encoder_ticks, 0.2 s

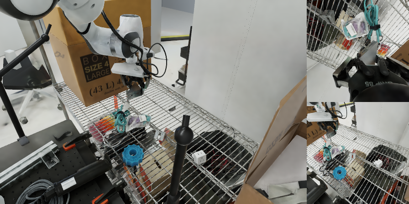R joints 3 43 19 -98 -20 140 -4, 636 231 107, 1 0 -100, -61 79 -1, 55. Camera 253 -435 626, 47 64 -61, 81 -59 0
2081,2532,2262,929,1825,3636,2000,55

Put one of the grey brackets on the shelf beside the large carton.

2156,2666,2258,1133,1820,3555,2011,15
